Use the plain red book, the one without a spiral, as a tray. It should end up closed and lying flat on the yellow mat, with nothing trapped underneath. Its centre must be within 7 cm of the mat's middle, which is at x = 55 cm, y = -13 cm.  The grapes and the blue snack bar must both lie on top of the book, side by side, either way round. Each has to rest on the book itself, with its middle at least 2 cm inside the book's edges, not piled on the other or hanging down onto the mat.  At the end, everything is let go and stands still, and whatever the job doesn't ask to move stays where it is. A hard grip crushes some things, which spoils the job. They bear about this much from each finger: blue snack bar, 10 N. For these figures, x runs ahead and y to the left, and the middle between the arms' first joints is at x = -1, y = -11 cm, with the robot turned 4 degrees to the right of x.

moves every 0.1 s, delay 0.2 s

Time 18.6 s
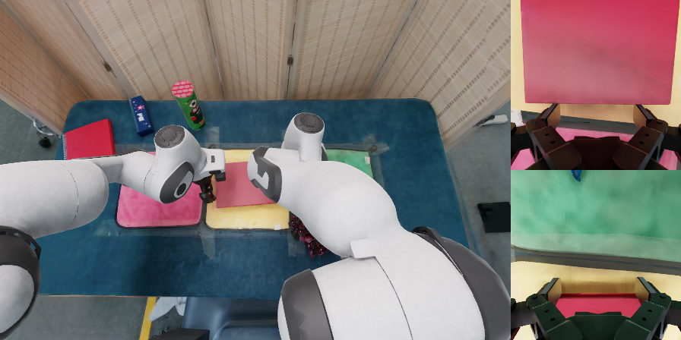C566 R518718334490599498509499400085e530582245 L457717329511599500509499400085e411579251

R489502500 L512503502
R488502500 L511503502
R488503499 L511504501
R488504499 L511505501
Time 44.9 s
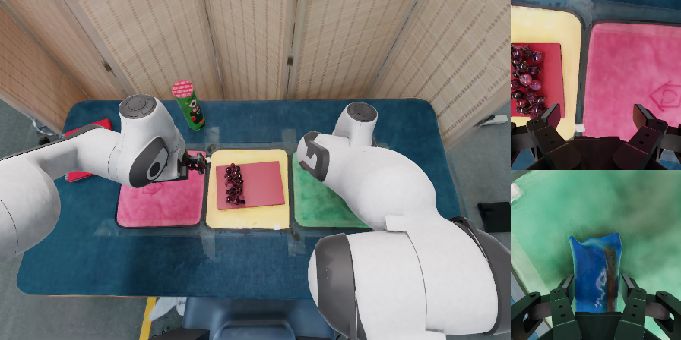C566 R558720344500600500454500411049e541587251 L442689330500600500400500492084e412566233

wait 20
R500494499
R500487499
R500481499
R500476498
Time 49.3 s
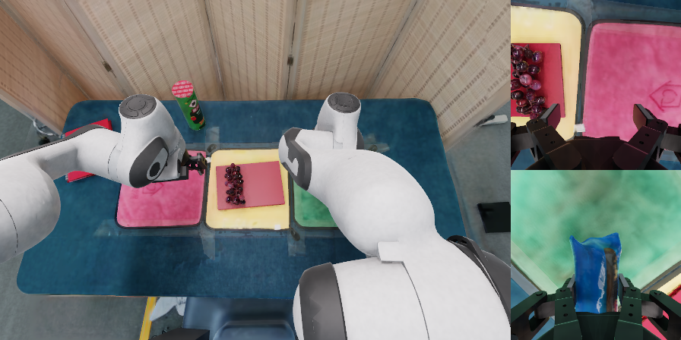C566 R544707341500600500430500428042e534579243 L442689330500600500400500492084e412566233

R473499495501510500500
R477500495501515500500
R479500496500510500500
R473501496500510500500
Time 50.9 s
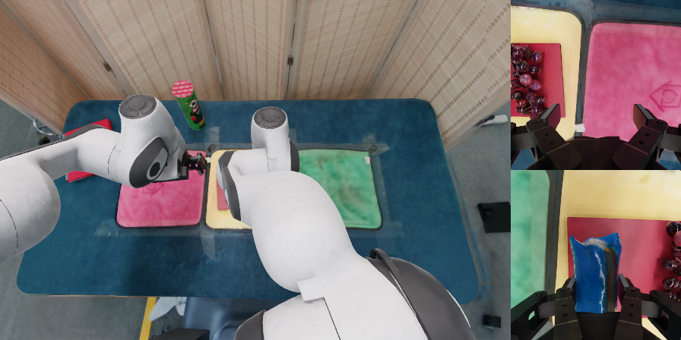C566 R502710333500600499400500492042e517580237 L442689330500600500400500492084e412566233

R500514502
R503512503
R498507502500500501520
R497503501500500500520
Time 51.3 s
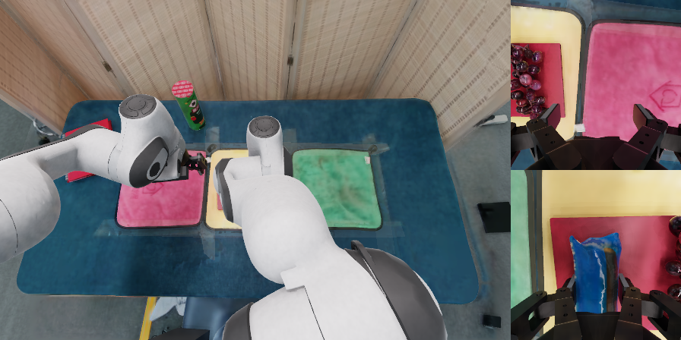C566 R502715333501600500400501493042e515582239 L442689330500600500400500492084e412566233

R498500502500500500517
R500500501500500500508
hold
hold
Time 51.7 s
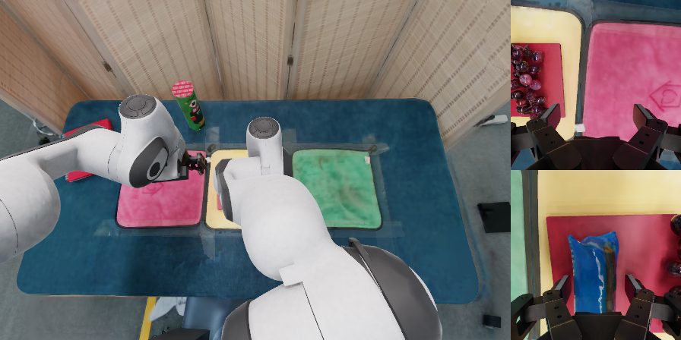C566 R501716333500600500400500492062e515583240 L442689330500600500400500492084e412566233

R500491501
R500481501
R500466500
R500460498
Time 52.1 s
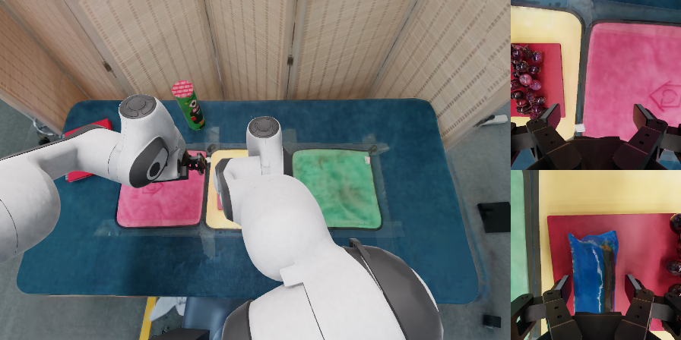C566 R501713333500600500400500492062e516581238 L442689330500600500400500492084e412566233

R500459498500500500523
R501461498500500500523
R501478499499500500520
R500494499499500500511
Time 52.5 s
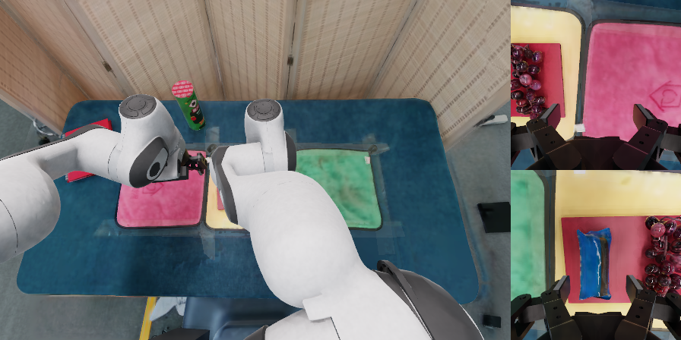C566 R501694333500600500400500492079e519575233 L442689330500600500400500492084e412566233

R500505500
R499503501
hold
hold
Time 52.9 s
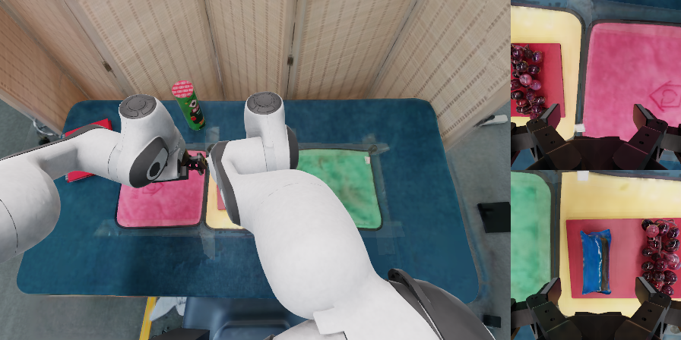C566 R501694333500600499400500492085e520574231 L442689330500600500400500492084e412566233

hold
hold
hold
hold
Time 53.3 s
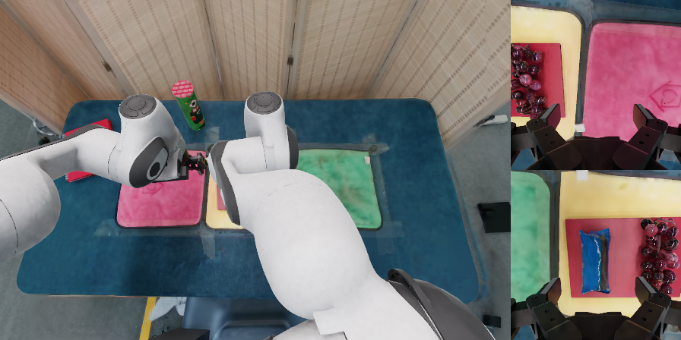C566 R501694333500600499400500492085e520574231 L442689330500600500400500492084e412566233

hold
hold
hold
hold
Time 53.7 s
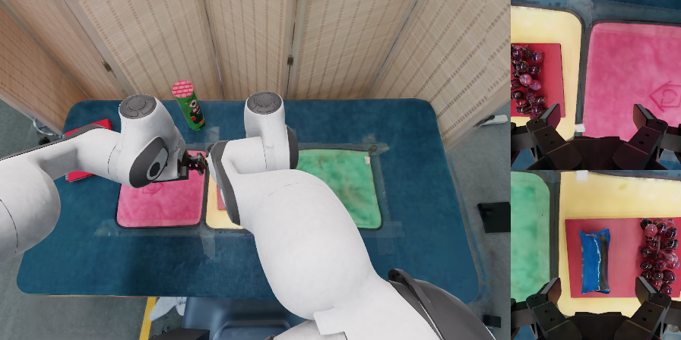C566 R501694333500600499400500492085e520574231 L442689330500600500400500492084e412566233

hold
hold
hold
hold
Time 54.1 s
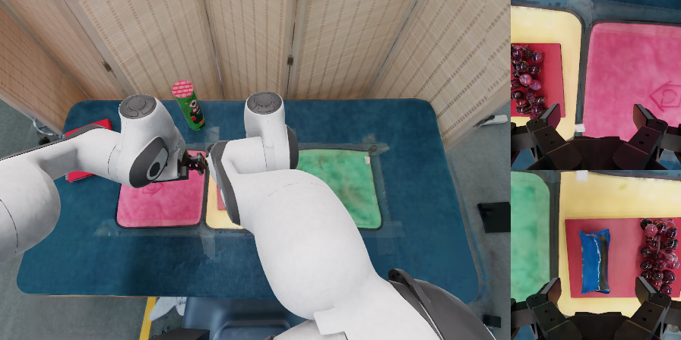C566 R501694333500600499400500492085e520574231 L442689330500600500400500492084e412566233

done
